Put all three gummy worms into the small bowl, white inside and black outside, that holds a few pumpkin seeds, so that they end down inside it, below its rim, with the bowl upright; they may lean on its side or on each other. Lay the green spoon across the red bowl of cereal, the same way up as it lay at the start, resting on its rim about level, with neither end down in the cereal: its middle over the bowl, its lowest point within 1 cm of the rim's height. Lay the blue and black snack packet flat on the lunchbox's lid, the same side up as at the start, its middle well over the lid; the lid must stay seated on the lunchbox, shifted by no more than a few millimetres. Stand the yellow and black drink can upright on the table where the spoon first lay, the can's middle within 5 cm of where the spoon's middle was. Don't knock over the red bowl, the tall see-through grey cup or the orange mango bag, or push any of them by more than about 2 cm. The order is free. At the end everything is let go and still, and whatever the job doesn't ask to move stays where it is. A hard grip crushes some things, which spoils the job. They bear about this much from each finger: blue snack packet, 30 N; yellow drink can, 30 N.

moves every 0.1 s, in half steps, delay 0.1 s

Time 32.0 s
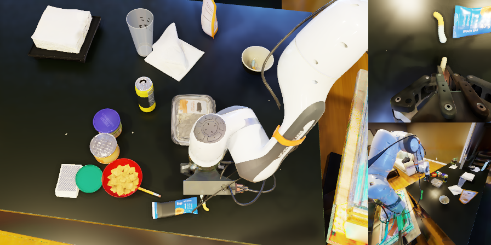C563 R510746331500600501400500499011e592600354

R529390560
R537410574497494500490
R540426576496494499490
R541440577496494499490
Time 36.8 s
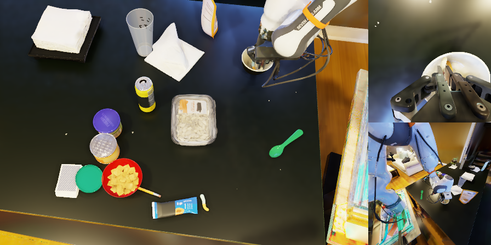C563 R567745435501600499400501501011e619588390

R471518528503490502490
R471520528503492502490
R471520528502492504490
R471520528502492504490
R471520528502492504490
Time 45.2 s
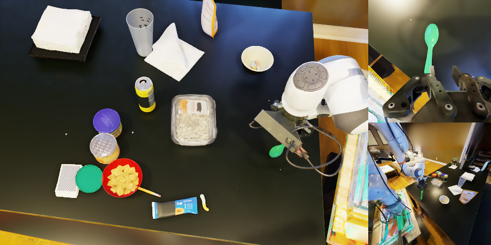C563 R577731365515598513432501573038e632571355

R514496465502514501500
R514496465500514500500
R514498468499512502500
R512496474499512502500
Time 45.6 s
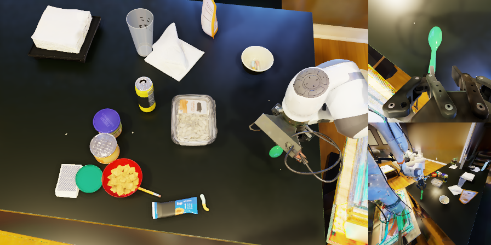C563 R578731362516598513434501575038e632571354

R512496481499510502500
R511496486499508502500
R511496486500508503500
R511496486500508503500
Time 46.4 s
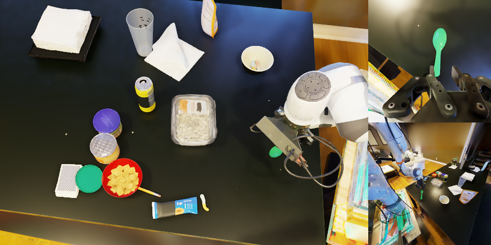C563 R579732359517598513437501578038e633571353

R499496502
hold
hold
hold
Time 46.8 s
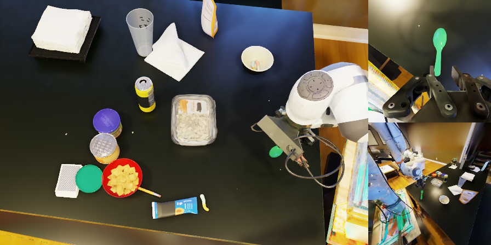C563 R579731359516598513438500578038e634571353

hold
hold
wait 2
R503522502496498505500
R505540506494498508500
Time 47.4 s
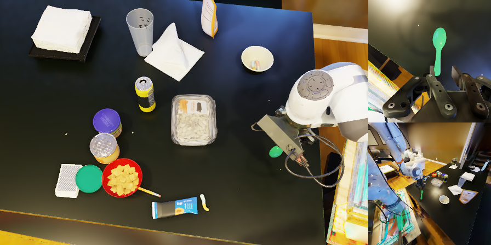C563 R579731359516598512438500579038e634571353

R511564511494498508500
R516578512494498505500
R514582511495500504500
R509568505
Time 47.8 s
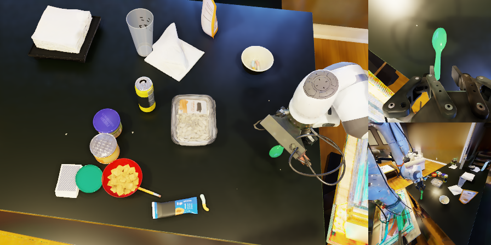C563 R581737361511599510437499578038e628573356

R504560501e421538497
R497552498e429536483
R491546498
R491540498
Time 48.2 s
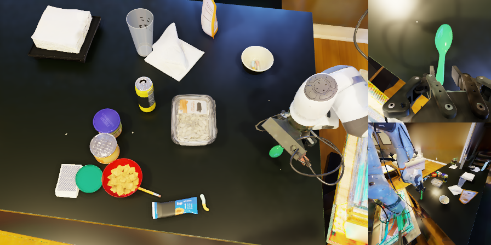C563 R583744362511599508437500578038e619577357

R493538502
R493530502
R495530504e461524475
R493528502e461524472
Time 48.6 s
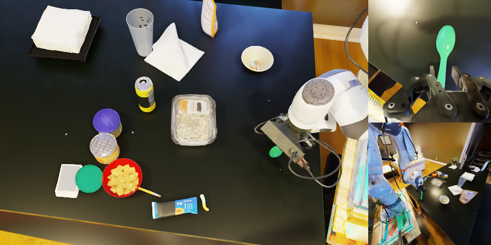C563 R583748362511599508437500578038e614579355

R494530501
R497526500
R498520503
R497516508
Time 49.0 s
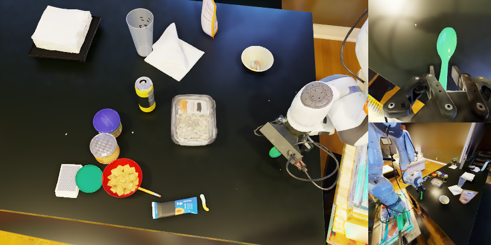C563 R583750361511599508438500579038e611581352

R494512508
R494510505
R495510504
R495510504
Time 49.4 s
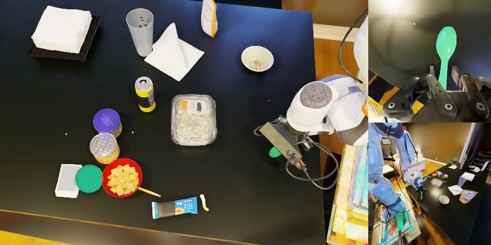C563 R583751361511599508438500578038e610582352

R498508503
R499506502
hold
hold
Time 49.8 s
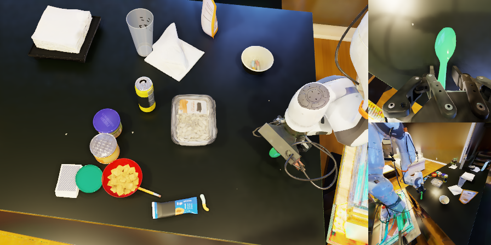C563 R582752362511599509437500578038e609583351

hold
hold
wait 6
R501496498499500502462
R501496498499500502462
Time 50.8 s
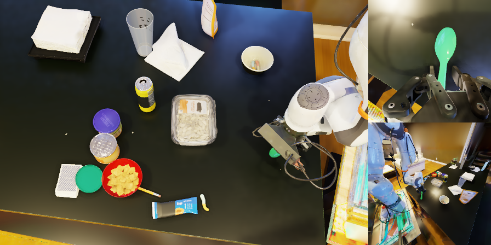C563 R582753362511599509437500578036e608583351

R501496498499500502465
R503496500500500500475
R503496500500500500484
R503496500500500500484e505496484
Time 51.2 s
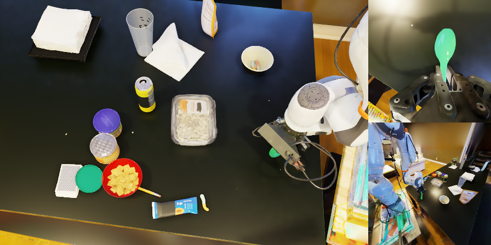C563 R582752362511599509437500578016e608583351

R503496500500500500484e505496481
R502498497
R499476492500494500490
R495456494500488500490
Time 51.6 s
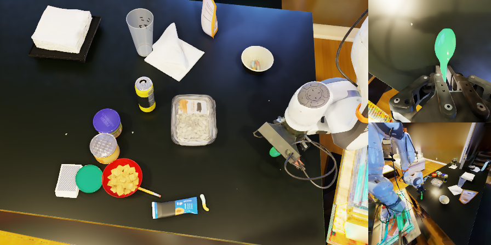C563 R582752362511599508437500578016e610582350

R480430493500478500490
R470410492501468498490e605440495
R449402488504460498490e605444498
R433404482504456498490
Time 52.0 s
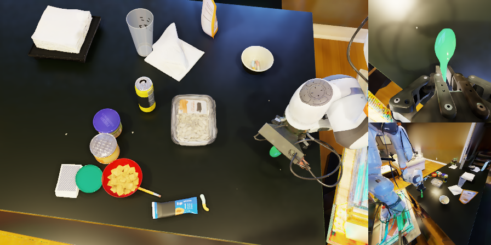C563 R578744360509599509429500570016e617578349

R421422477502454497490
R411438484502456497490
R413458488502460497490
R410474486504462495490
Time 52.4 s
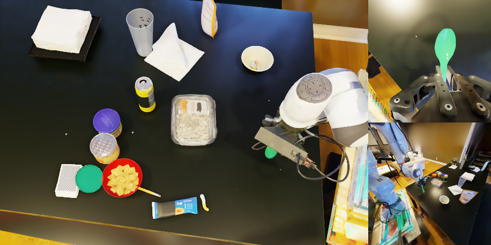C563 R568732356505599511415498552016e628573349

R407484484504462495490
R408492485505464494490
R404502484505464494490
R399510483505462494490
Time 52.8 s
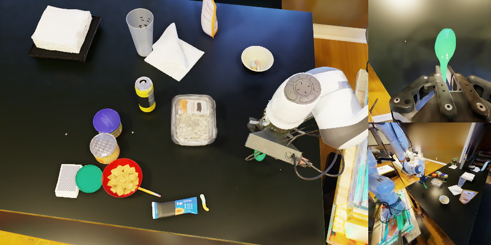C563 R555727354501599513406496534016e627573348

R402514483503464492490
R399516483503464492490
R397518483503464492490
R398518485503466492490
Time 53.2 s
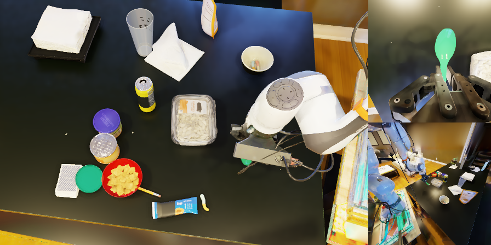C563 R542725351497599514401495515016e622575346

R397520483503464492490
R393520481502462494490
R399520480500464493490
R397522479500464493490
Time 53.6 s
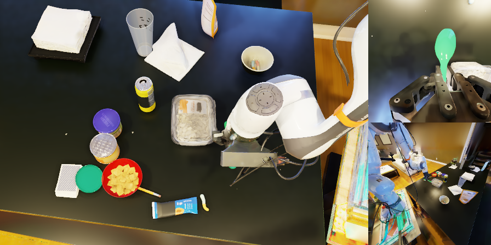C563 R529725348494599515400494496016e615579345

R395522479500464493490
R399522480500466493490
R396524478500464493490
R394524477500464493490
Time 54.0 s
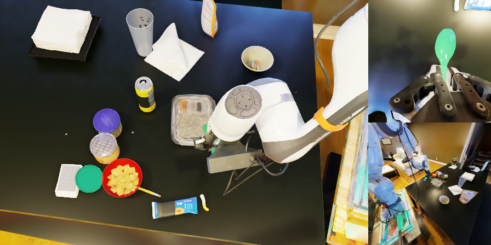C563 R515724345491599514403494477016e609583345

R400524476500464493490
R397526476500464493490
R396526475500464493490
R398526475499464494490
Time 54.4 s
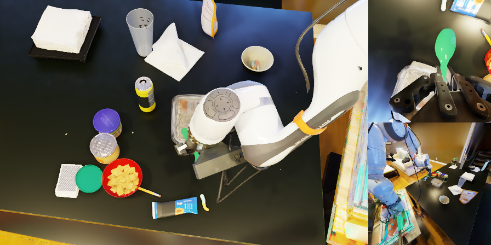C563 R502723342488598513409494459016e603588345

R396528475499464494490
R394528474499462494490
R397530476499464494490
R394530474499464494490
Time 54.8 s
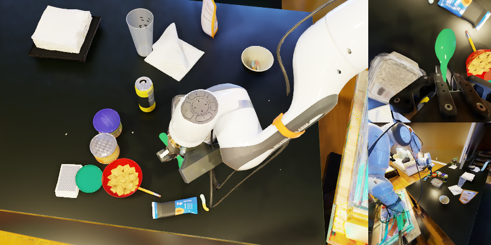C563 R489722339485598512419494442016e597594346

R393534475499462494490
R396534475499464494490
R393540475499464494490
R393546475499462494490
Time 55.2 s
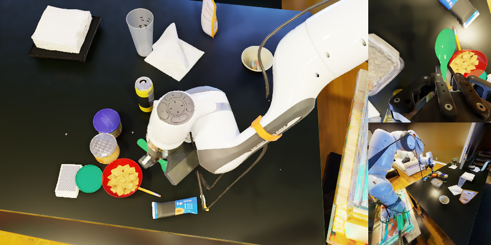C563 R475721336483598509431494427016e590602347

R396550475499464494490
R399560477499464494490
R406566481499468494490
R418566485498472496490
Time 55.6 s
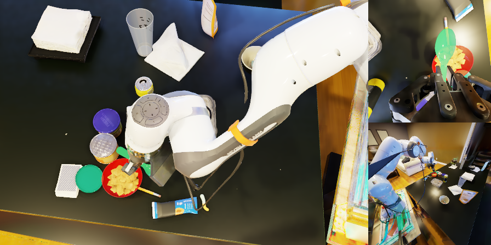C563 R463723333482598506446495416016e584614347

R436572488498476496490
R452572493498480496490
R465568496498484496490
R472562496498486496490
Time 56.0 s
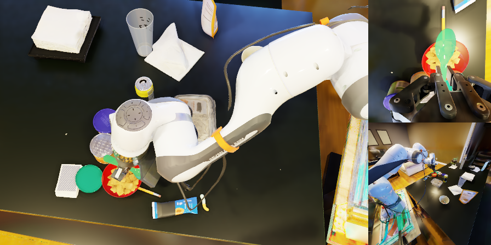C563 R455728331481598503457495410016e579626347

R480556497500490497490
R484546498500492497490
R491546498501496496490
R496546499
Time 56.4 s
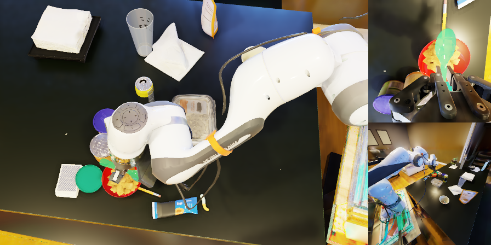C563 R452732330481598502462494408016e577632347

R497550500499498494490
R498550499
R500544500
R500540500
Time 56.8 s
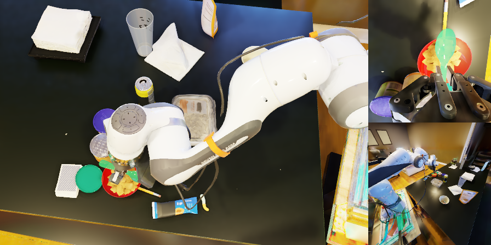C563 R451734330481598502463494407016e577635347

R501534498
R503532500
R503532500
R503532500
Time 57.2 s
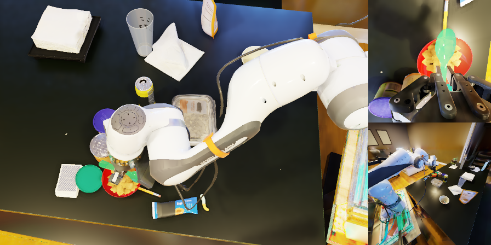C563 R451735330481598501463494407016e577636347

R500528500
R496518502
R493506502
R493496502
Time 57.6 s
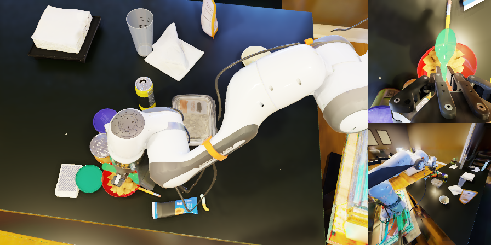C563 R452740330483599501463495407016e576639347

R497492500
R500494500
R502496497
R504498498
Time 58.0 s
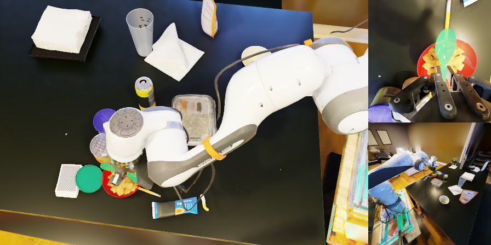C563 R451739331483598501463495407016e576641347

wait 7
R503498500502500501540
R503498500502500501540
R507482498501496498540
R508466496501494498540
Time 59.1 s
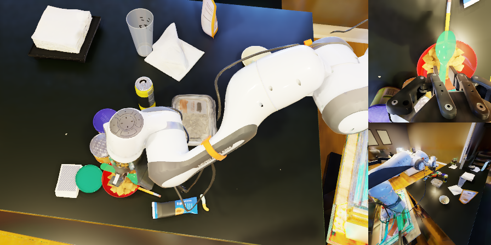C563 R451739330483599501464495407030e576640347

R531458483501486496532
R556456470499478492523
R582466459499472489514
R594474456500468487506
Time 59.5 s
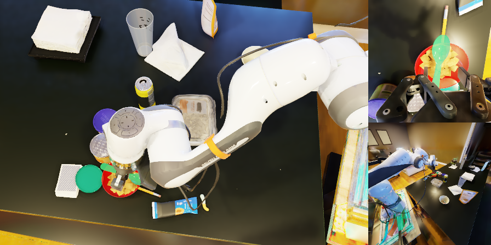C563 R454734327485599501470496405063e577634347

R599482460501468488500
R599488460500468490500
R599492460502468491500
R595494462500470493500
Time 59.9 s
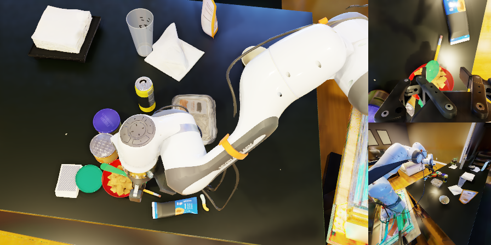C563 R467732320492600499486498401066e580622347

R589494463500470493500
R581494467499472494500
R568494474501476496500
R554494479500480497500
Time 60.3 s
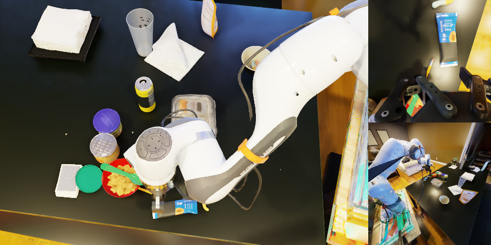C563 R481732313498600500501500400066e584613347

R539496485498486499500
R530496488497488500500
R520496490499490502500
R513496493498492503500
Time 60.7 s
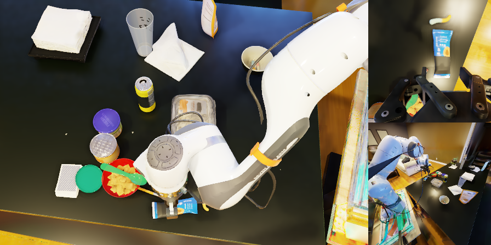C563 R488732310501600501509501400066e586609347

R510496493498494503500
R508496493498494503500
R506496492498494503500
R503496492498494503500
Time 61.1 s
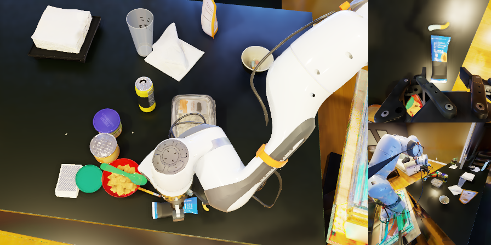C563 R492732308502600501513501401066e587608346

R499494494
R494494498
R490494500
R487496500
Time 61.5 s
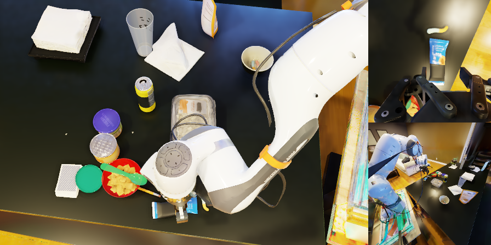C563 R494732307502600502515501401066e587607346

R487496500
R489498501
R493498500
hold
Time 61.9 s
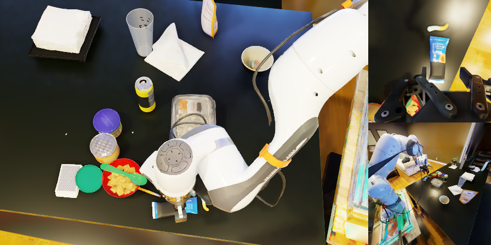C563 R492732308501600501515501401066e587606347

hold
hold
hold
hold
